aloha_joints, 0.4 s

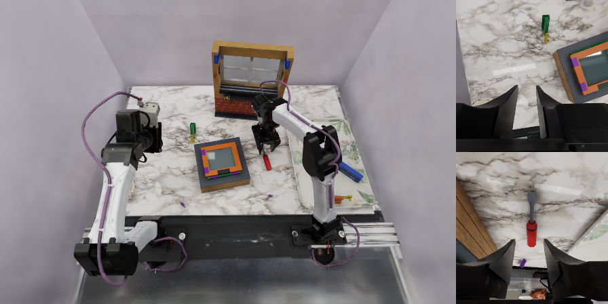R joints 26 123 102 -66 1 14, 350 -130 61, 5 1 -100, 20 -98 0, 46. L joints 0 60 65 -46 7 6, 287 290 234, 73 -11 -67, -15 -99 0, 29. Camera -167 47 949, 50 -1 -87, -2 -100 0
[-0.007, 1.052, 1.133, -0.805, 0.118, 0.096, 0.35, 0.446, 2.144, 1.778, -1.154, 0.015, 0.247, 0.55]

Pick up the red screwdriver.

[-0.007, 1.052, 1.133, -0.805, 0.118, 0.096, 0.36, 0.438, 2.173, 1.812, -1.225, 0.004, 0.270, 0.54]
